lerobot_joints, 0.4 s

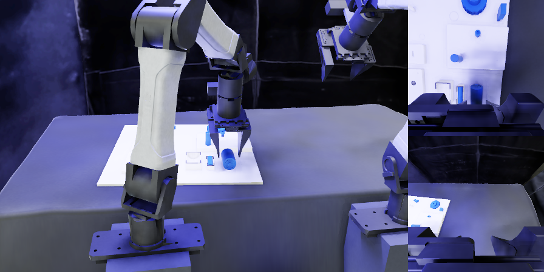R joints 0 73 71 -43 0 1, 330 -249 209, 70 0 -71, -1 -100 -1, 74. L joints -37 103 72 -47 -7 -32, 264 47 45, 24 -2 -97, -8 -100 1, 48. Camera -576 231 441, 92 -13 -38, -14 -99 0
{"right_j1.pos": -0.2, "right_j2.pos": 73.0, "right_j3.pos": 70.5, "right_j4.pos": -42.9, "right_j5.pos": -0.3, "right_j6.pos": 0.6, "right_grip.pos": 100, "left_j1.pos": -37.3, "left_j2.pos": 103.0, "left_j3.pos": 71.5, "left_j4.pos": -46.7, "left_j5.pos": -7.3, "left_j6.pos": -32.2, "left_grip.pos": 65}

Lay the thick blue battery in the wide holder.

{"right_j1.pos": -0.2, "right_j2.pos": 73.0, "right_j3.pos": 70.5, "right_j4.pos": -42.9, "right_j5.pos": -0.3, "right_j6.pos": 0.6, "right_grip.pos": 100, "left_j1.pos": -36.7, "left_j2.pos": 105.1, "left_j3.pos": 71.2, "left_j4.pos": -44.1, "left_j5.pos": -7.6, "left_j6.pos": -30.9, "left_grip.pos": 64}
